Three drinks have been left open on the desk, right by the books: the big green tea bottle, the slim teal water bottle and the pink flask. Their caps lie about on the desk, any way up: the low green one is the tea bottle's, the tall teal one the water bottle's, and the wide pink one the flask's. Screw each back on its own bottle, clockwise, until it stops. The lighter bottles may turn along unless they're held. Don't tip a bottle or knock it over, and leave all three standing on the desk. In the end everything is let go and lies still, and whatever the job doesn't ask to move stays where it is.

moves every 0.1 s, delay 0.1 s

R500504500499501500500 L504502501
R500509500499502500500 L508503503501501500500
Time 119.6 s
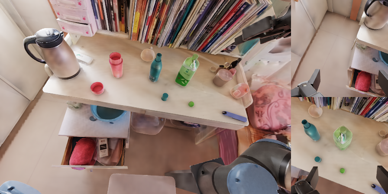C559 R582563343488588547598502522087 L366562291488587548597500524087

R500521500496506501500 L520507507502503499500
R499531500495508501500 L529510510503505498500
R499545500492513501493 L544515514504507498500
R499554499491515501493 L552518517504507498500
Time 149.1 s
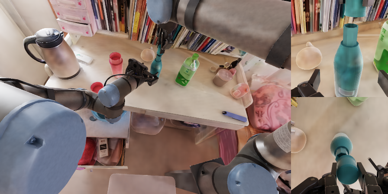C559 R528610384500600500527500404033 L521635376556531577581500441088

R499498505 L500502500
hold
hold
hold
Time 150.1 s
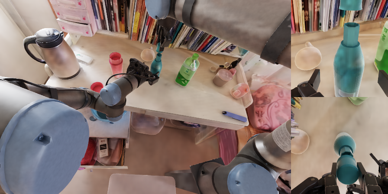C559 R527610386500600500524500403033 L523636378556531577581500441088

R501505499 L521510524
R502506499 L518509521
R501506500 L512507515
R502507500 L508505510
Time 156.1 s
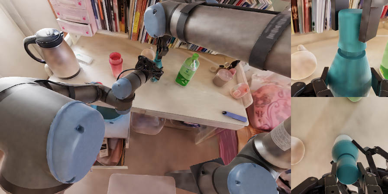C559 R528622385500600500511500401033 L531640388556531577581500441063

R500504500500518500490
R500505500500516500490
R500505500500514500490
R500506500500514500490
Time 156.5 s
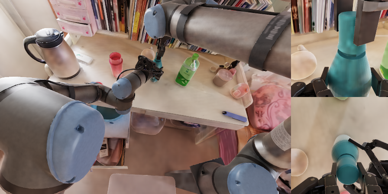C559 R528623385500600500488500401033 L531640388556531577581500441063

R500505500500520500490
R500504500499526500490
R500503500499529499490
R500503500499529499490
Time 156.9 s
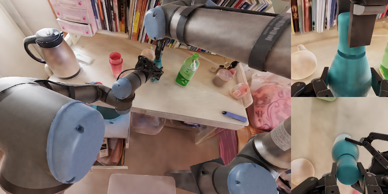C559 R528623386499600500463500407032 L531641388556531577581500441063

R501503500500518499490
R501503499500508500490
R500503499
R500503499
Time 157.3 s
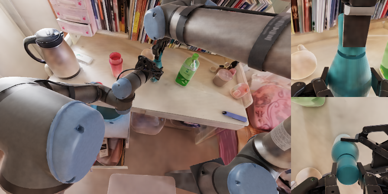C559 R528623386500600501445500417032 L531641388556531577581500441063

R500503499
R501503499
R501502499
R500502499
R500503499
R500503499
R501503499
R501503499
R500503499
R500503499499508500490
R500504499499516500490
R501504500499529500490
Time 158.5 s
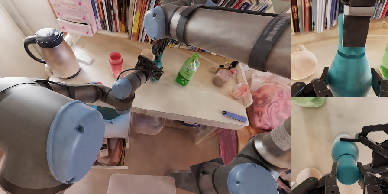C559 R528623386499600501441500419032 L531640388556531577581500441063

R501504500500537499490
R500503500500543500490
R500502500500544500490
R499501500500535500490
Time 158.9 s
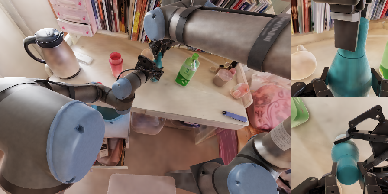C559 R528624386500600501411500454032 L531640388556531577581500441063

R500500500500528500490
R499500500500514500490
R499501500500506500490
hold
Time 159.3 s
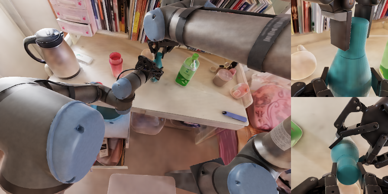C559 R528624386500600501401500483032 L531640388556531577581500441063

hold
R499501500500510500490
R499501499500519500490
R500501499500536500490
R500501499500545500490
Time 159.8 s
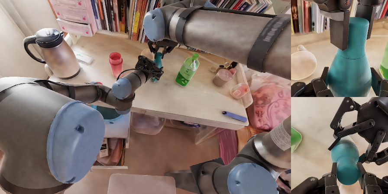C559 R528624386500600501400500499032 L531640388556531577581500441063

R500501499500552501490
R499501499500552501490
R499501500500552501490
R499501500499552500490
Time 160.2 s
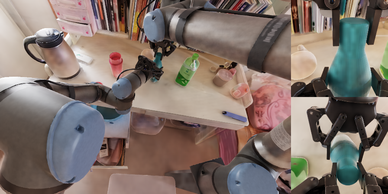C559 R528625386500600501418499557032 L531640388556531577581500441063

R500501500499552500490
R499501500500552500490
R500501500500543500490
R500500500500534500490
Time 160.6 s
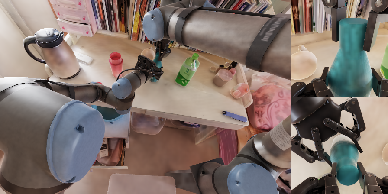C559 R528625386500600500469500595033 L530640388556531577581500441063

R499500500500517500490
R499500500500508500490
L502500499
L502500499
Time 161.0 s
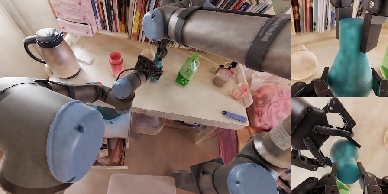C559 R528625385501600500491500600032 L530640388556531577581500441062

L502500499
L502500499
L502500499
L502500499
L502500499
L502500499
L502500499
L502500499
L502500499
R499499500500500501524 L502500499500501500526
R499499500500500501524 L502500499500501500526
R499499500500499500524 L502500499500501500526
R500499500500499500516 L500500500500500500519
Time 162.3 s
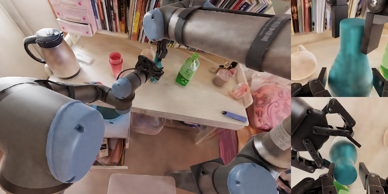C559 R528625385500600500491500600046 L531640388556531576580500441076

L500500500500500500505
hold
hold
hold
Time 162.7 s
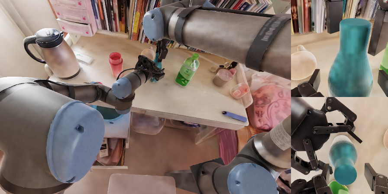C559 R528625385500600500491500600056 L531640388556531576580500441088

R500493500 L497498496
R500487500 L494497492
R499471500 L486492481
R499461500500498500500 L480487474
R495459498500488501500 L469486468498500502500
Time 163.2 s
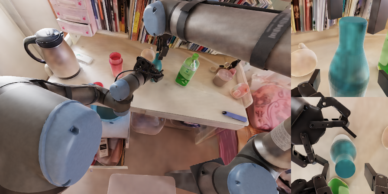C559 R528619385500600500491500600056 L528639384556531576580500441088

R492467497499479502500 L462488468495500504500
R487475495498470503500 L450495473487500510500
R486479494498467504500 L443501477482500514500
R485481493499464505505 L435506483476500518500
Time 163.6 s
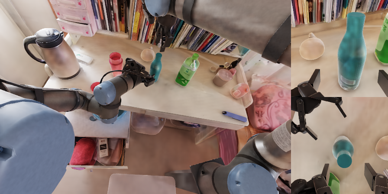C559 R525607384498600498465501594056 L514637373554543572580500441088

R486482493499464505505 L432509484475500519500
R485480494499464505507 L430510485473500520500
R485481493499464505500 L430510485474500520500
R485482494500464506500 L430510485473500521500
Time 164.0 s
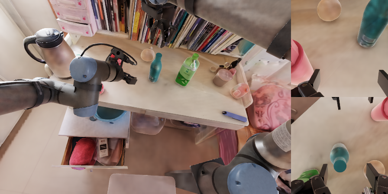C559 R521600382493600495428499569062 L489641367539575553580499441088

R485483493500464506500 L430509486474500521500
R485482494501464507500 L431509486474500520500
R485482493501464507500 L433509486475500519500
R485483494502464507505 L443507488478500516500
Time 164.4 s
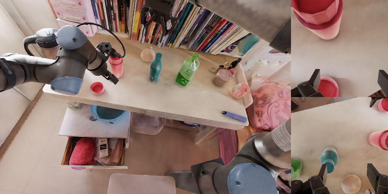C559 R516593379488599491405492530063 L465645361517596523580500441088

R485482494502464507505 L452507490481500514500
R484482493502465508507 L468505493488500509500
R484481493502465509500 L478503495492500507500
R481478491501467512505 L491501498497500503500
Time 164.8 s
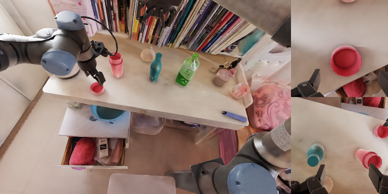C559 R511586377484598488403482486069 L449647358502600502580500441088

R480475491500467514500 L496501500
R477471489498469518507
R475469489498470520500
R473467488497472523507
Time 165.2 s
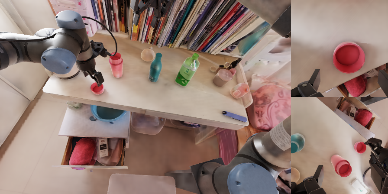C559 R503577373472594478421465450075 L447648357500600500580500441088

R472466488498473524500
R474466489499475525506
R474466489501477525500
R478472491501481521505
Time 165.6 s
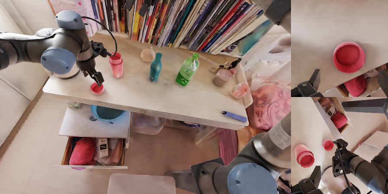C559 R494564368455582464455445430082 L447648357500600500580500441088

R481477492501485518500
R488486495501490512500
R492490497501494509500
R496496499501497504500
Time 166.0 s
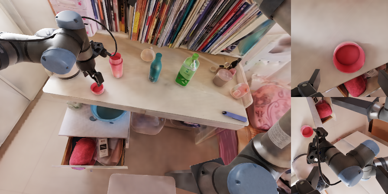C559 R488556366446572457481439423086 L447648357500600500580500441088

R498499500
hold
hold
hold
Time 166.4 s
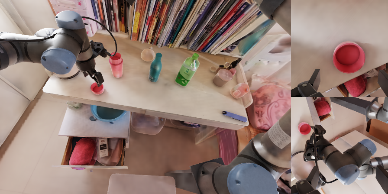C559 R487555365445571456484439423086 L447648357500600500580500441088

hold
L500503500
L501507500
L502518501
L504526501
L505531501
L505530501
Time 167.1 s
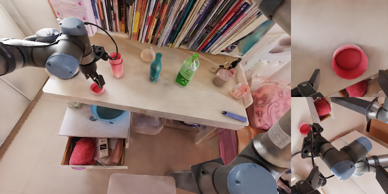C559 R487556365445571456484439423086 L448654358500600500581500441088

L503524500
L502519500
L501511500
L501507500
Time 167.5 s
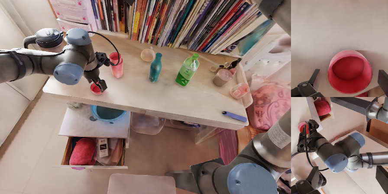C559 R487555365445571456484439423086 L449663358500600500581500441088

L500503500500500500460
L500503499500500500460
L500502500500500500460
L500501500500500500460
